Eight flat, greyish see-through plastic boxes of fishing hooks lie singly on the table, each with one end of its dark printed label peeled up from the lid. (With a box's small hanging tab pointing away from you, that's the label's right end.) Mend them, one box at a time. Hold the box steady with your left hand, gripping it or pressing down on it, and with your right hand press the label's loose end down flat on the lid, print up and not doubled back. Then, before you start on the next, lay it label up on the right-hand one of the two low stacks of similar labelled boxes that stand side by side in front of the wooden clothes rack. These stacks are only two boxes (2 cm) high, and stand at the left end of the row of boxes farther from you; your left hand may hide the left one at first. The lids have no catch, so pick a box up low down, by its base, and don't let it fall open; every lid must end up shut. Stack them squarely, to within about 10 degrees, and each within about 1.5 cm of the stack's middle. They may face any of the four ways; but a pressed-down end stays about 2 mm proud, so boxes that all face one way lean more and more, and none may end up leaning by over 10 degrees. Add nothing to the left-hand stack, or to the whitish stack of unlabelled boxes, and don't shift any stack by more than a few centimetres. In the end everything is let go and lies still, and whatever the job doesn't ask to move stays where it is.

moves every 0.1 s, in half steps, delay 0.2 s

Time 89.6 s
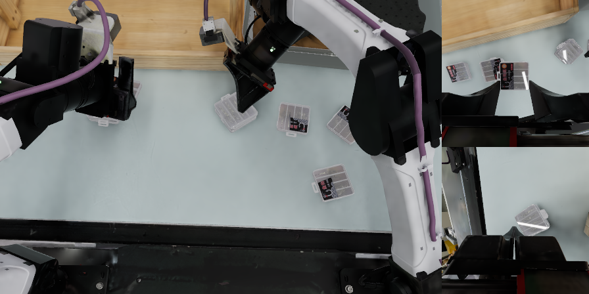C568 R505660333440569460504553585000 L448648334520575563597495475066

R498496500 L455508528506482503490
R498494500 L462508525506488501490
R498494500 L462512525506488501490
R498494500 L471506520506492503490
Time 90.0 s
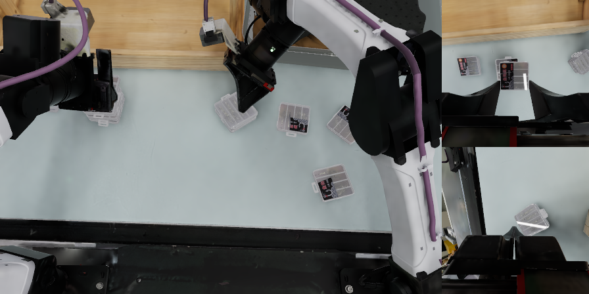C568 R506661333440570460504552585000 L438650338511576564599495489066

R498494500 L487506516508498503490
R498494500 L498506514508500503490
R498494500 L498508512508500503490
R498494500 L498510512506500503490
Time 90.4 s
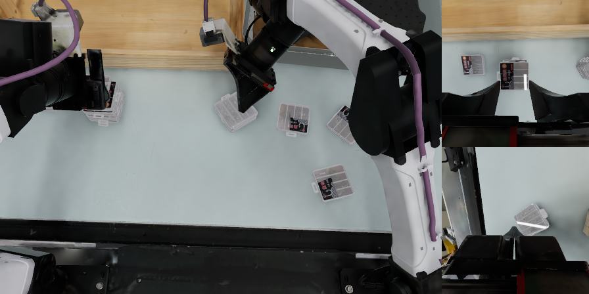C568 R506661333440570460504552585000 L435654339508576564600495493066

R498496500 L498508512508502503490
R498496500 L498504514508502503490
R498496500 L502500512508502503490
R498496500 L504496513506504501490
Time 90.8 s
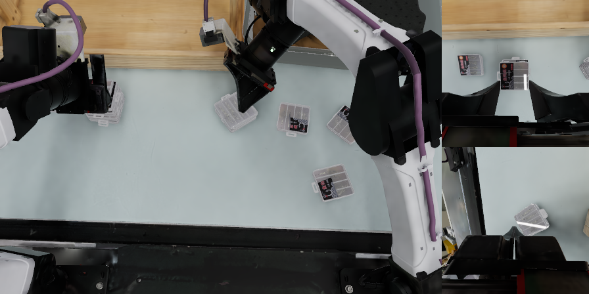C568 R506661333440570460504552585000 L435657339508576564600495493066

R498496500 L504494511506504501490
R500496500 L504494511506504501490
R500496500 L503492509506504501490
R500496500 L503492509506504501490
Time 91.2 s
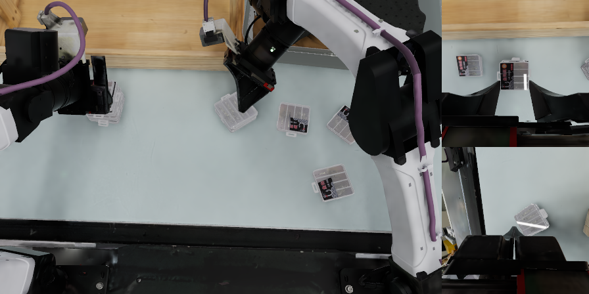C568 R506661333440570460504552585000 L435658339508576565600495493066

R498496500 L503490507506504501490
R498496500 L503490507506504503490
R500496500 L503490507504504503490
R500496500 L503492505
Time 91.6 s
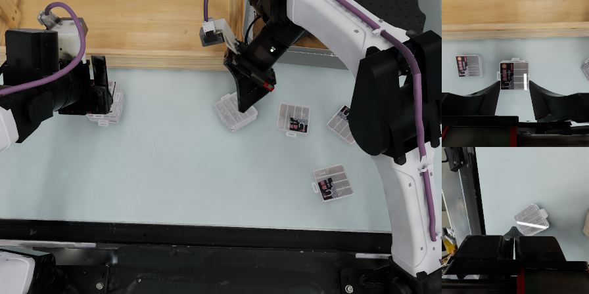C568 R506661333440570460504552585000 L435658339508575565600495493066

L501492504
L501492504
L501492504
L501492504
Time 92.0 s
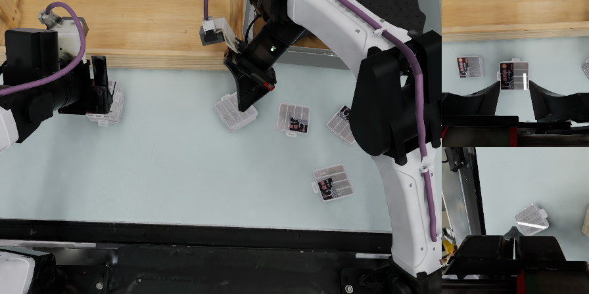C568 R505660333440570461503551586000 L435658340508575565600496492066

L501494504
L499494504
L499494504
L499494504
L499494504
L499494504
L499494504502500498504
L501496504
L501496504502500498514
L504496503502500498505
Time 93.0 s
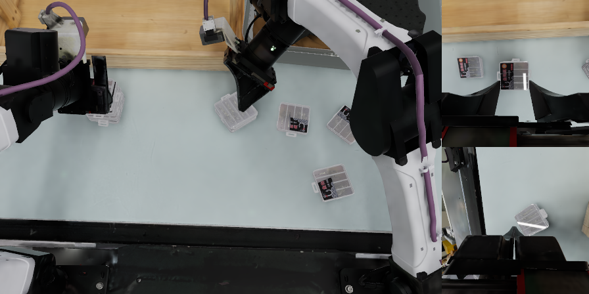C568 R505660333440570461503551586000 L435658340508575565600496492066

L502498502
hold
L501500496498500500511
L501498496498500500512
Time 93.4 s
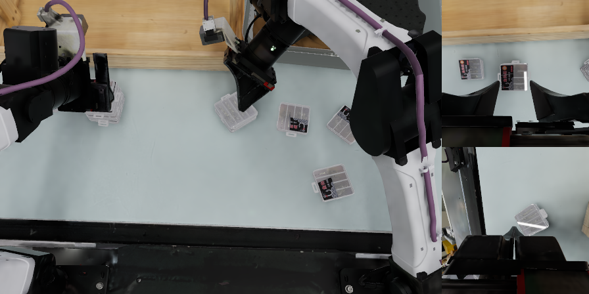C568 R505660333440570461503551586000 L435657341509574567600496492071

L501468496500500500511
L500438498502500500500
L499420496502500498500
L520438487502498500460
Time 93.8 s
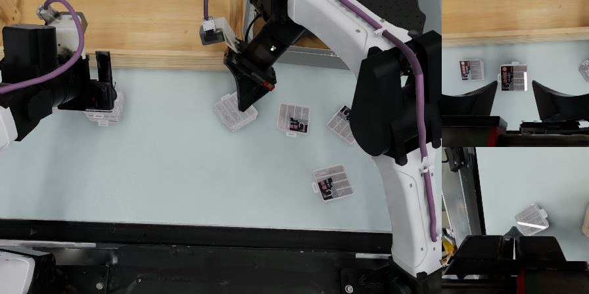C568 R505660333440570461503551586000 L435653342509573568600496491084

L542474476498496500460
L566516465494496501460
L576534463496496501460
L572544468497492504460
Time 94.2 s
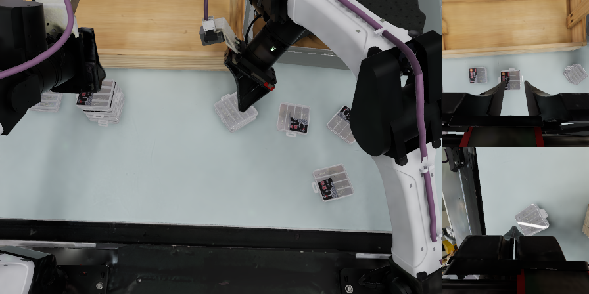C568 R506660333440570461503551586000 L440642343512567573599495489044

L567556472497490506475
L537548481495488505500
L540538492499486504500
L545530495503486505500
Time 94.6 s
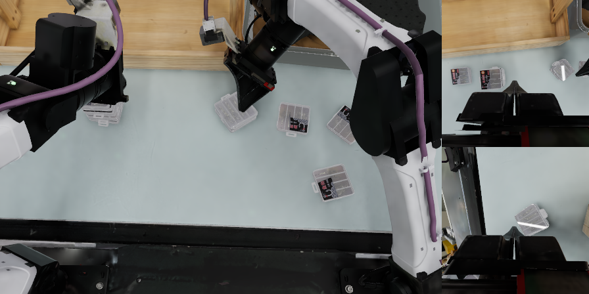C568 R505660333440570461503551586000 L456643339516566574599495484000

L537526493503488505500
L551516496506492503500
L550504505510488501500
L543504509510488501500
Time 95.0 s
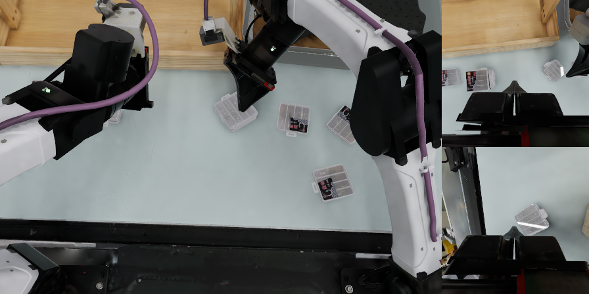C568 R505660333440570461503551586000 L465644338516564576599495484000

L560504503510490501500
L562506503512490500500
L573510501512490502500
L579514498512490502500
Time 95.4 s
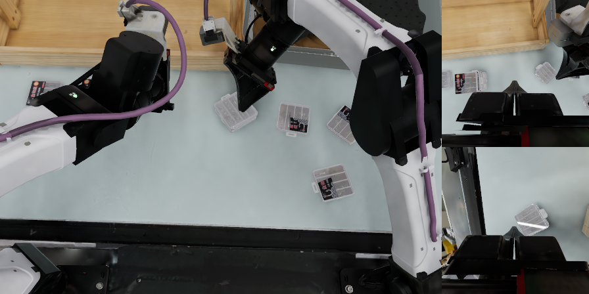C568 R505660333440570461503551586000 L474644338516560579599495484000

R516476498502500500500 L575514499512488502500
R535452497506498503500 L569512500514488502500
R535448495506498503500 L544510503512486502500
R549450497506498501500 L546512501512486502500
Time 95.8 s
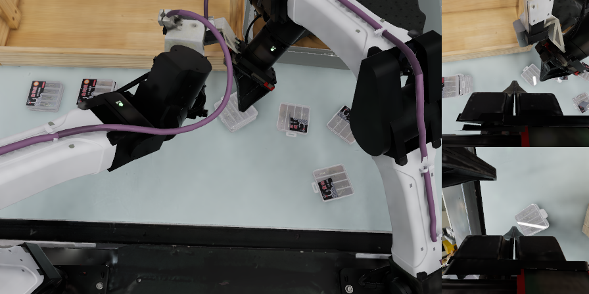C568 R506660333440570461503551586000 L487645337518556581598495482000

R559464499 L555512500514488502500
R567482496 L571516499514490502500
R573494497 L578520494514490502500
R575494499 L574522495514490502500
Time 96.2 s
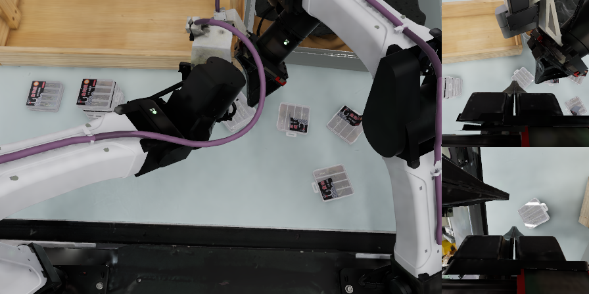C568 R511655333439569462502550587000 L498645336518551584598495482000

R575492499505496497500 L571520497516488502500
R573490499505494495500 L571522497516488504500
R571490499507494495500 L571524497516488504500
R571496501507494497500 L570528494516490504500
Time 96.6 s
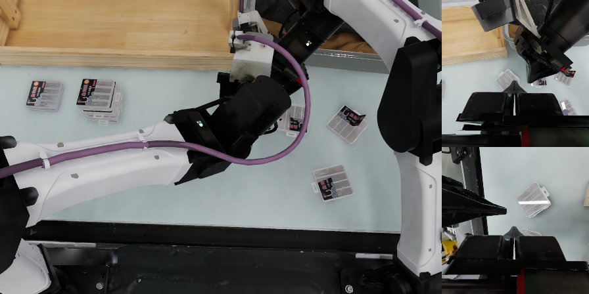C568 R520656333439569462503551586000 L512647335520546586598496480000

R571502501507494497500 L568530492518490505500
R567512500503496496500 L566534492517490507500
R563524497499496496500 L566536492517492507500
R545540497497496495500 L564544491517492509500
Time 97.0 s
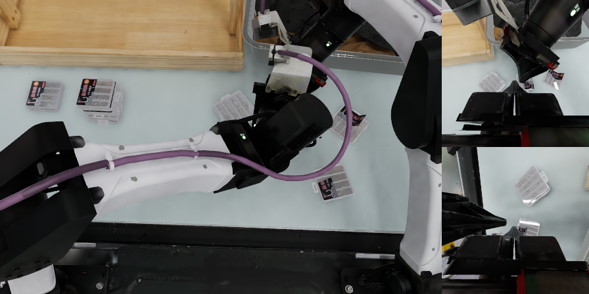C568 R528657334439570463503549587000 L526649334520540589598496479000

R531554499497494495500 L558550493517492511500
R518548499497496495500 L535542495514492512500
R514544502497496495500 L519548495510492512500
R514538500497496495500 L509550495509492509500
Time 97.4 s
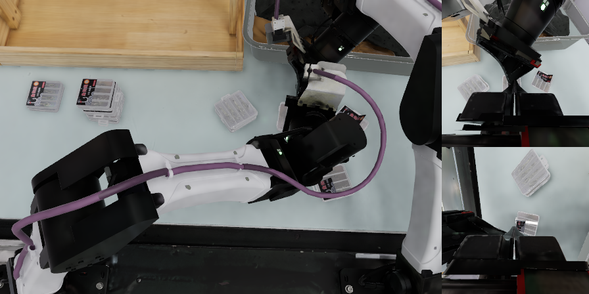C568 R533661334439570462503549587000 L541654332521534592598497478000

R514532500497496495500 L508550499509492509500
R510526498494498497500 L501556496506494511500
R507522495494498497500 L491556493504494513500
R505522495492500499500 L483548491504494513500
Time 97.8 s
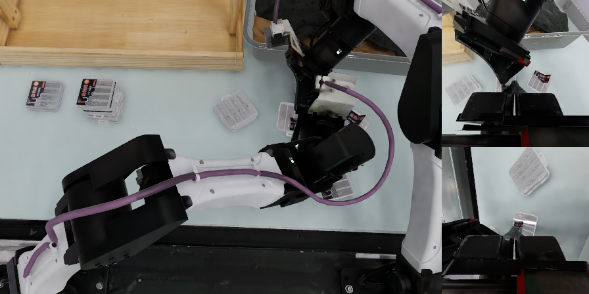C568 R533663335439570462502549587000 L544659333521531593598498479000

R503520494492500499500 L481544493504492513500
R503518494492500499500 L477548492502494514500
R503518494492500499500 L473558490498494516500
R503518494492500499500 L471560490496496516500
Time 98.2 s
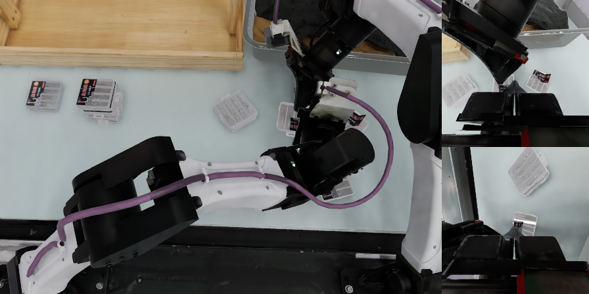C568 R533663335439570462502549587000 L544660333521530593598498479000

R503518494492500499500 L471562490496496516500
R503518494492500499500 L471562490496496516500
R503516494494500499500 L471560490496496516500
R503508496 L471558490496496516500
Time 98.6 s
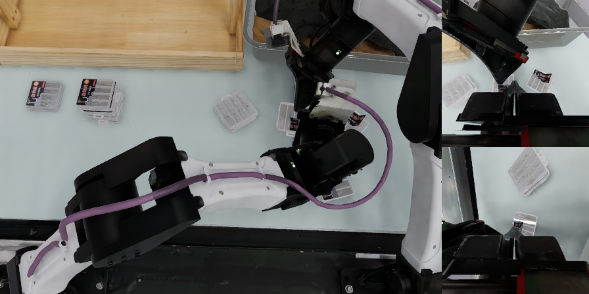C568 R534665334439570461502550587000 L544661333521530593598498479000

L471558490496496516500
L473558490496496516500
L473556490496496516500
L475550490498496514500
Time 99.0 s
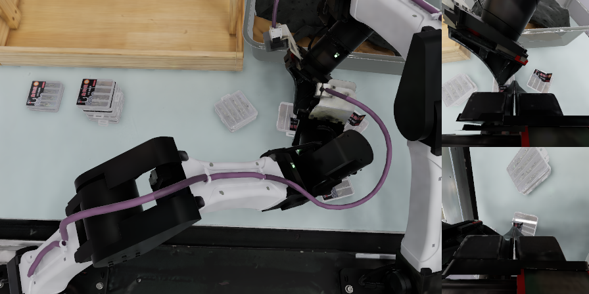C568 R534666334440569460502551586000 L544662333521530593598499479000

L481532493499496510500
L488510496
L498494500
L500492498
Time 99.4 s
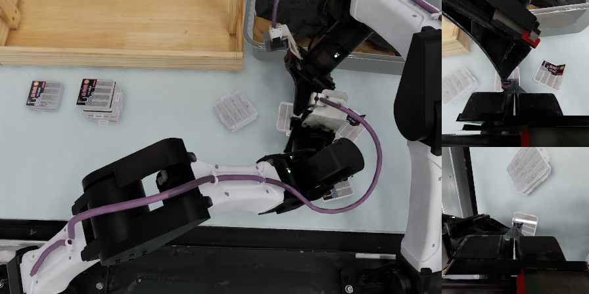C568 R534666334440569460502551586000 L541669332518534592598504479000

L500494498
L502494500
L502494500
L502494502
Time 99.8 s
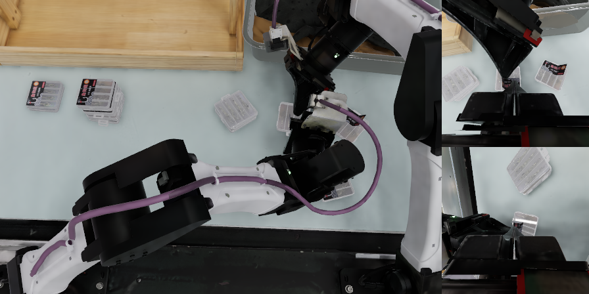C568 R534666334440569460502551586000 L540669331517533593598505480000

L502494502
L504492503
L504492503
L504492503
L504492503
R500502500 L506502499
R502506500 L509512497503500496500
R502510500 L503522492500502498500
R502514502 L496532489500502500500
R501516504 L492540487497504504500
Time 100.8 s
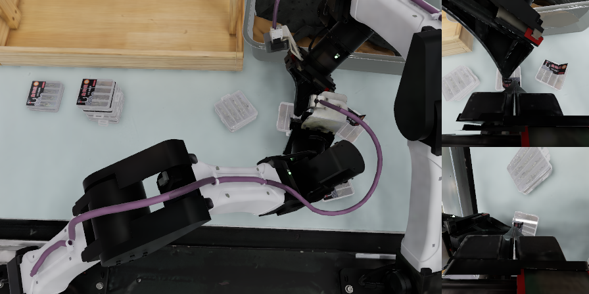C568 R534666333440569460502552585000 L540669331517533593598505480000

R499518506 L486552486495504507500
R499520510 L484558483492504511500
R498522512 L486562484492506513500
R498524512 L485566481490506513500
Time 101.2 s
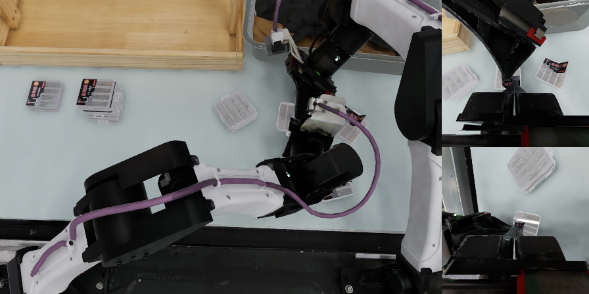C568 R534667332440568459503553585000 L540671330517533593598505480000

R499526510 L483576481489508517500
R484520512 L481584479487508518500
R469514518 L479592477487510522500
R459510520506500503500 L476600474484510524500
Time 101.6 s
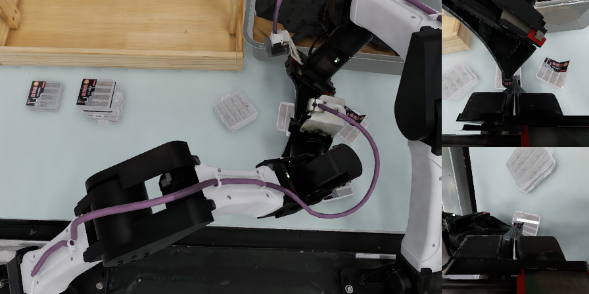C568 R534668333440569459503553585000 L540671331517533593598505480000

R450506525508502503500 L474606474482512528500
R447516516506502503500 L473600476484512526500
R450526511501502504500 L475592476484510524500
R466536509502500500500 L479584479487510520500
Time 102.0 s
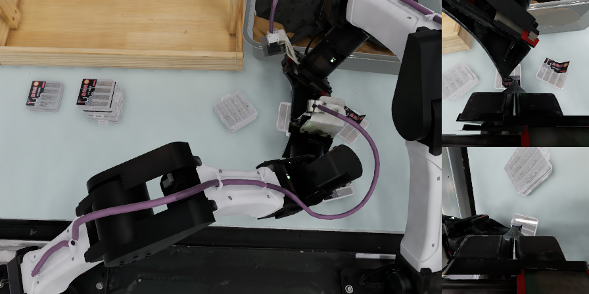C568 R531669334440569460503552586000 L540671331516532593598505481000

R481546507500498498500 L481576481487508518500
R493552509501498494500 L483568481489508517500
R499558506501496490500 L484560483490508515500
R493518507503498494500 L486554484490508513500
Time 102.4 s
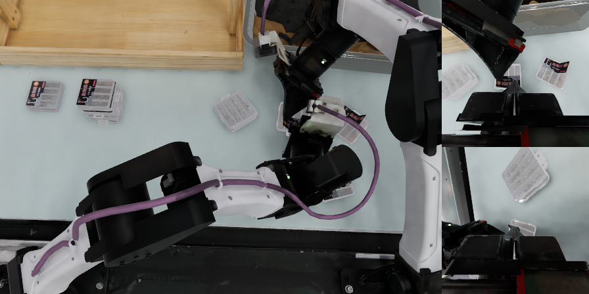C568 R529671334439569460502551586000 L540671331516532593598505481000

R487480506504500499500 L488550486490508511500
R481450507506502503500 L488546486493506509500
R479446507505502505500 L490544486493506509500
R497424510509500505500 L490540488493506509500
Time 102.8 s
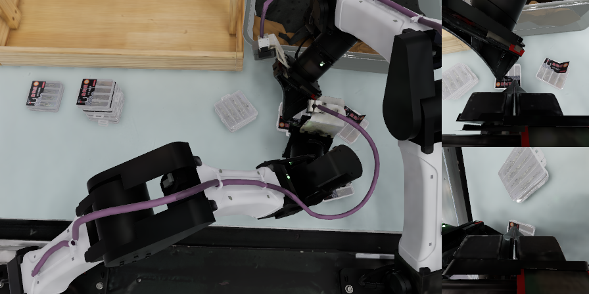C568 R529672334440569460503552585000 L540671331516532593598505481000

R515408510514500504500 L492532489495506507500
R529398510516498504500 L493528491495504505500
R542410502513502506500 L501500496498504500500
R551430496509506505500 L508470501499502496500
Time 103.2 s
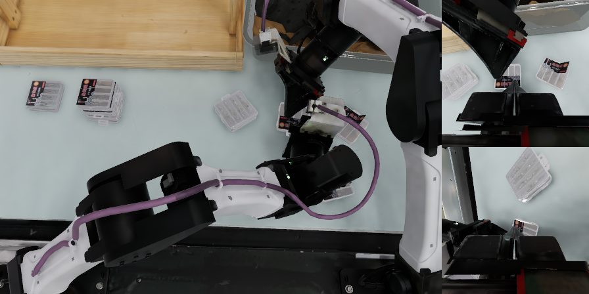C568 R530666333439569460503552585000 L540671331516532593598505481000

R548452487503506505500 L514450504501502492500
R548462489505512507500 L518422505501502490500
R549466499513516510500 L521396505504502486500
R540468506514516512500 L521390505504502484500
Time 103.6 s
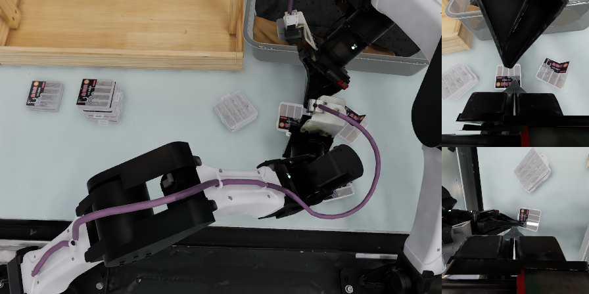C568 R539657333436568465505550586000 L540670331516533593598505481000

R549462513520520513500 L510402516490502484540
R554464516522524515500 L496428526473502490540
R566470508520526517500 L482460536458502496540
R573470511522530517500 L471482542447502500540
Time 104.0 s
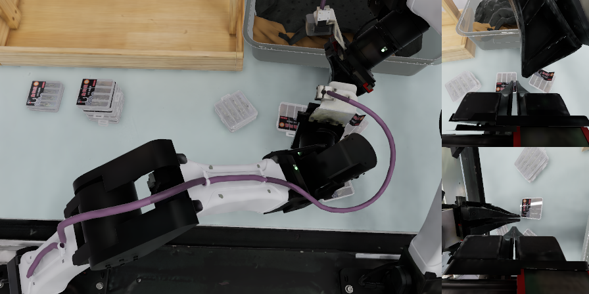C568 R547653331431566472512549586000 L543660331518532593598501481022

R571476513522528515500 L462524535445500506540
R565482514520524513500 L465560517444502512533
R546486515519518511500 L474578496452504513511
R536504514515512510500 L482598485461506514505
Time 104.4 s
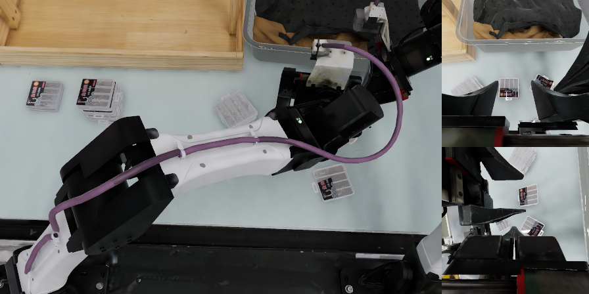C568 R560650330423562487524547585000 L540655340516548586599495484080

R527518510511508508500 L483602479472506514500
R525526510509506507500 L488586484480504509500
R522528513507504505500 L492566489487504504500
R518530513505504505500 L491560493491502503500
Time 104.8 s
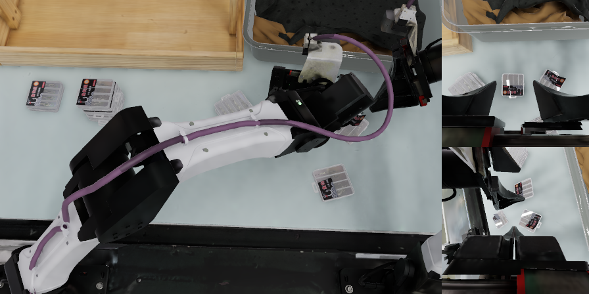C568 R567651329420559495529546584000 L538664339514562577599498484087

R510528514 L491554493491502503500
R504530513 L495550495494502501500
R500530514 L498544498494502499500
R498532512 L498544498494502499500
